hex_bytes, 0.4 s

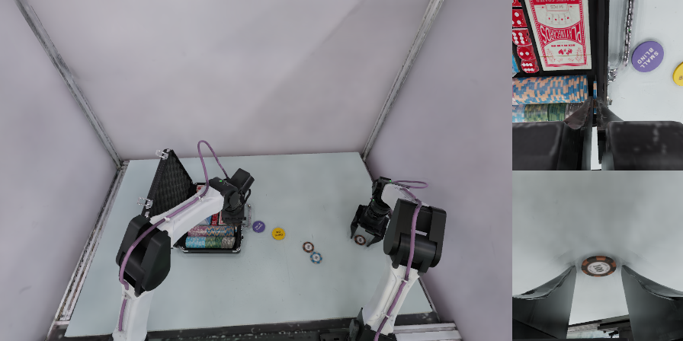R 388 856 421, -1 100 -3, 84 -1 -54, 54. L -68 790 448, 4 94 34, 100 -4 -1, 3. Camera 869, 0 75 66, 100 0 0

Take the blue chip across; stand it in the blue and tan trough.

7F88007F97FB7FA7FA5C27FA7BD80E800800800FFF
